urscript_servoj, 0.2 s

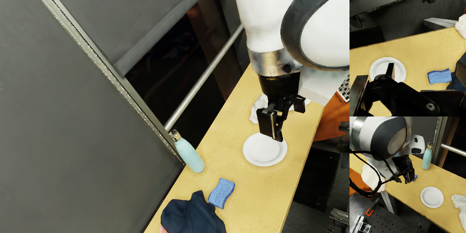R joints -1 -6 6 -146 4 141 17, 446 47 377, 0 3 -100, 25 97 3, 88. Camera 332 358 777, 67 -44 -60, -73 -51 -45
servoj([-0.0100, -0.1057, 0.1029, -2.5474, 0.0641, 2.4550, 0.2911])
rq_move(0)

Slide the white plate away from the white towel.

servoj([-0.1355, 0.2312, 0.0845, -2.4230, -0.0257, 2.6602, 0.2007])
